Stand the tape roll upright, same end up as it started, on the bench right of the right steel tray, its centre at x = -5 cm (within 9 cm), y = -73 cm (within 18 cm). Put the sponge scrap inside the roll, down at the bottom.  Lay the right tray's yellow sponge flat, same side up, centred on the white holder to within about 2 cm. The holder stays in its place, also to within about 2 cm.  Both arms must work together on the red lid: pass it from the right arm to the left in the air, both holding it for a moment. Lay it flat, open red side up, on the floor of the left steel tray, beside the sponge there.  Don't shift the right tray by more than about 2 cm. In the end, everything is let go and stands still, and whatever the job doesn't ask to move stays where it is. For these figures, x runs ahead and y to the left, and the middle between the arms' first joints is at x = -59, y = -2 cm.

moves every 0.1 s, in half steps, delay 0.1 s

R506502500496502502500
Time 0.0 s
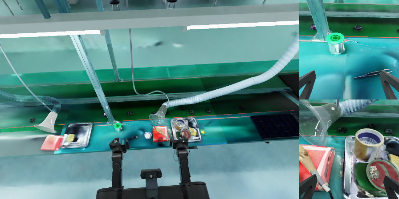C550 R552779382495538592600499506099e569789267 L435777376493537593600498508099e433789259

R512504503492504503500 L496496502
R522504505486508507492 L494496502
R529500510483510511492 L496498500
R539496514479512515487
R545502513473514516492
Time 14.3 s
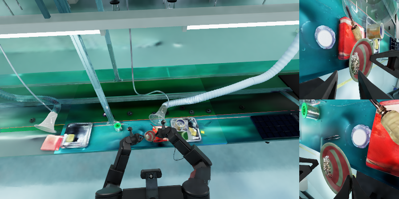C550 R506777383435574516576564512003e592757325 L482776379567558546563423504031e423781294

L524510505
L524504505
L522504505
L520504507
L524504505
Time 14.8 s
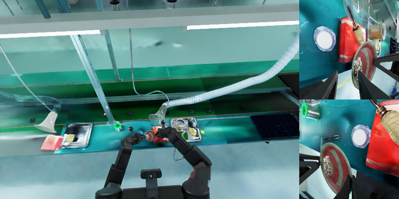C550 R506777383435574516576564512003e592757325 L484779380568558545563423505031e424781294

L518502503
L514498501
L510496501
L510496501
L510494501
L510494501
L508494500
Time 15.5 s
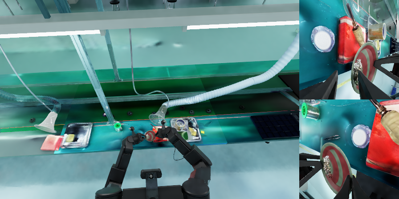C550 R506777383435574516576564512003e592757325 L486779381568557545563422504031e425781295

L504498500
hold
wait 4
L502500498500500500489
L506498496500500500490
L506498496500500500474
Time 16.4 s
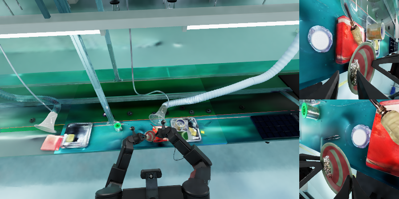C550 R506777383435574516576564512003e592757325 L487779381569557545562422504020e426781295

L504498496500500500481
L502500498500500500492
hold
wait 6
R500500500502498500528
R500500500500498500528
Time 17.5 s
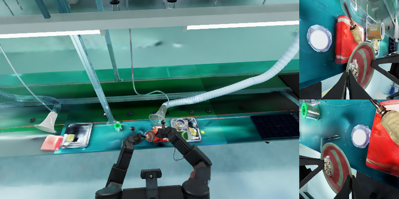C550 R506777383435574516576564512018e592757325 L487779381569557545562422505003e427781295

R502502500500500500521
hold
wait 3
R510492497
R520482495
R542470495
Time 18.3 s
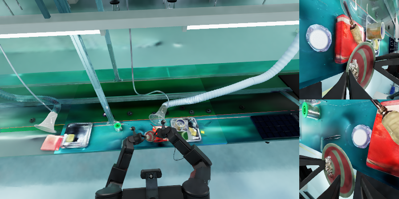C550 R506776382435574515576564513029e593756325 L487779381569557545562422505003e427781295

R566460496502502496500
R586472507505508490500 L490498499500498500498
R581488511507508488500 L480498499500496500498
R578500509503506488500 L474498498502496502498
R582508509501506488505 L458500495500492502498
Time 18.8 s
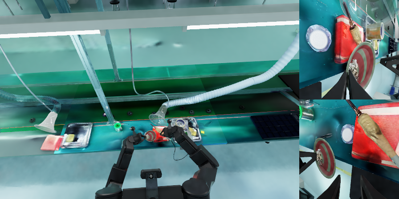C550 R522773383441579517580559510029e603752322 L487778381569556546561421505003e426781294

R583512511503508488505 L444504493498488504498
R585514511503510488500 L432508492498486504498
R560514506501508490500e537472484 L454506493500492502498
R562518506499506490500e535470484 L448506493498492502498
R568518504497504488500 L433506490498488504498
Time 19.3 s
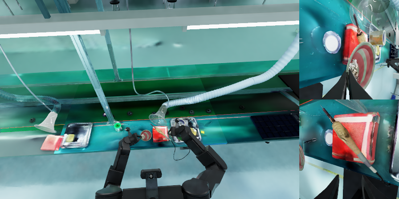C550 R537775385447582521585552508033e611746317 L477778381564557551562422510003e422781291

R585516513499510486500 L410504490498484506498
R562510508501508490500 L438506490498488504498
R560512508501506490505 L444502491498490502498
R567514510499506488505 L437502488498488502498
R589518514499510484500 L413504489498484504498
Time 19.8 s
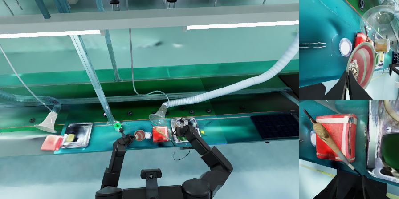C550 R551778387455586524589545504037e617742314 L462778380557560557563424517003e417781287

R567512510499508490500 L436506490498490504498
R562512510499508490500 L442504490496490502498
R565514512499508488500 L437502488496488502498
R587516515497510486500 L415502487496484504498
R566514508497508490500e521472491 L439504488498488502498
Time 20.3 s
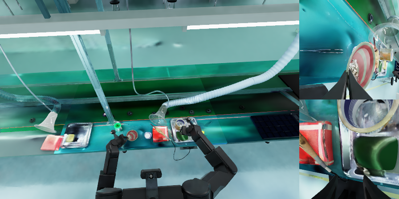C550 R566781390464590525593537498037e621738312 L445778379548562562562426526003e411779282

R563512512497508490505e516472497 L444502491498490502498
R567508514497508488505 L437504488496488500498
R587510521499512486500 L415502489496484502498
R565506514499508488500 L437506488496488504498
R563506516497510490500 L443508488496490502498
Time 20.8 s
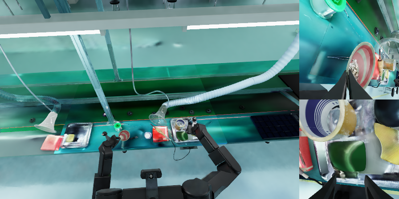C550 R580784393473593525595529492042e623733311 L431777378540563566560427533003e406778278

R567506520497508488500 L435510488496488502498
R585510525497512486500 L411508486494482502498
R561506516497510490500 L435510490494488502498
R563504516497510490500 L438510492494490502498
R571506522497510488500 L431512490494488500498
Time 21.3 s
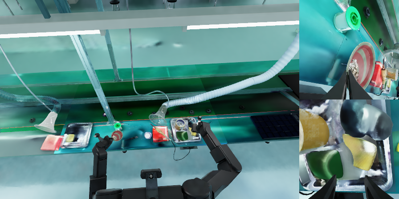C550 R592786398482595524597522486042e623731313 L419777377534564569558428539003e402776275

R584508529495514488500 L409512488492482501498
R557506518495510492500 L435512488494486502498
R551508517495510492506 L440510490494488502498
R551512523495508492506 L431512488494486500498e473482484
R564512532495512492500 L409510488494482502498
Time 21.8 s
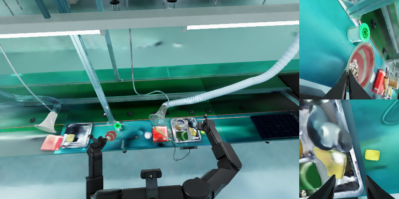C550 R609788404493597521597512477047e622728317 L402777375524566571553430547003e398773272

R547510519496508494500 L431510488494488504498
R529522512496506496500 L436512492494488502498
R519534513496504496500e482496525 L428512494492486500498
R519540519496504496500e476498533 L406508492492480501498
R513524511 L432502496496486502498
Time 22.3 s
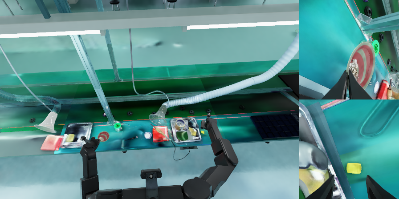C550 R616794408497598519596508473047e619727322 L388779374516570570549433556003e394770271

R510518505 L438500502498488500498
R502518504 L427498508498486500498
R496524506 L405496510498480502498
R492518505 L431490508498486502498
R496510502 L437496510498486500498
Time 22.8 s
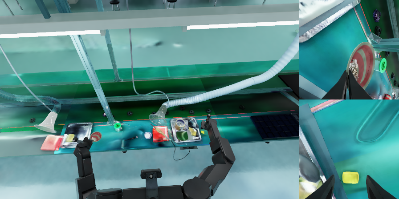C550 R617798409498598519596507472047e616728324 L374780375508571570543435562003e390767273

L429500516498484500498
L411500518496480500498
L431494512498486500498
L435498516498486500498
L429506522496484500498
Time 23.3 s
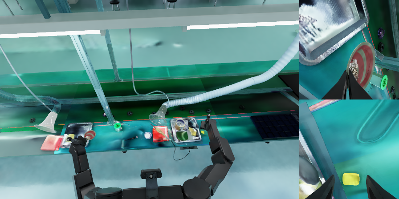C550 R618798409498598518596507472047e616728325 L360782379500573569535436568003e387763279

L416506529496482500498
L437500516496488502498
L441508516494486500498
L434514524494484500498e495474546
L428508530496484498498
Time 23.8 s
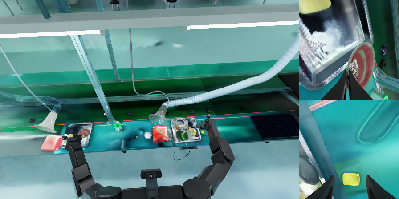C550 R617799409498598518596507472047e616728325 L346784384491575566529439573003e386759286

L453504521498488496498
L461516510496490498498
L461518508496492500498
L461512512496492498498
L463506510498492498498
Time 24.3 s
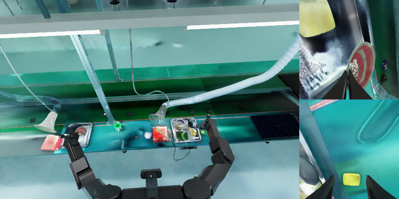C550 R617799409498598518596507472047e616728325 L338787390488575565523439576003e385754295

L468504504498492500498
L476502497498494500498
L482504495
L484504497
L484506499
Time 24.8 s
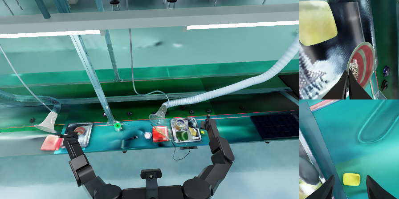C550 R617799409498598518596507472047e616728325 L335790391486576564521439577003e385752297

L484508499
L486506499
L488500497
L490494499
L492490501
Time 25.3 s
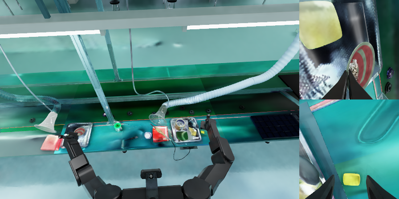C550 R617799409498598518596507472047e616728325 L334792391486576563521440577003e385752298

L492490501
L492492500
L490492499
L492494498
L494496498
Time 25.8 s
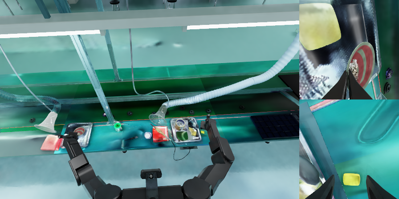C550 R617798409498598518596507472047e616728325 L333791391485576563520440577003e385752298

hold
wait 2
R498506498 L506510496
R498512494 L513518491
R499520490 L517532489
R499522488 L519542487
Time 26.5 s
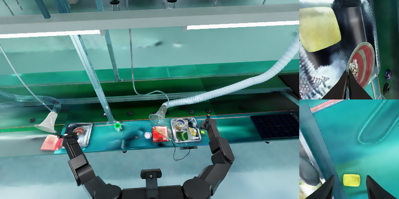C550 R618798409499598520596507472047e616729325 L333791390484576563521440577003e385752297

R497524486 L519542489
R497524486 L520538495
R495520490 L516536497
R495518490 L512536495
R497518488 L512538493496498496498
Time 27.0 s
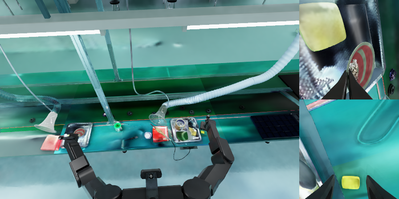C550 R617801409499598520596507472047e615729325 L333795389483575564522439576003e385754296

R497520488 L514540495496498496498
R497520488 L516538497
R497520488 L514536495
R497518490 L512528497
R495512492 L512522497
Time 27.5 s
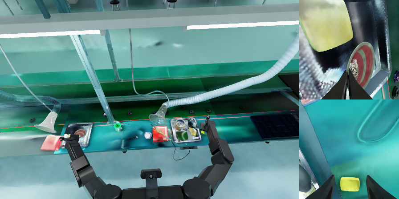C550 R617803408499598520596506472047e615730324 L333798389483576563522440577003e386754296

R497510492 L512520497
R499510492 L514518499
R499510492 L514516499
R499508492 L514518499
R498504496 L510516499
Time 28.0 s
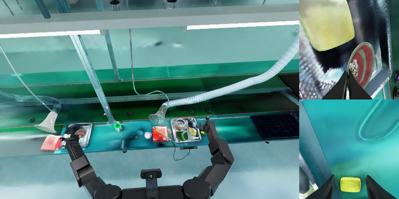C550 R617804407499598519596506472047e615731324 L334799389483576563521440577003e386754297

L504512494
L500508494
L500504496
hold
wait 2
R502500500500500500465 L500502498500500500522
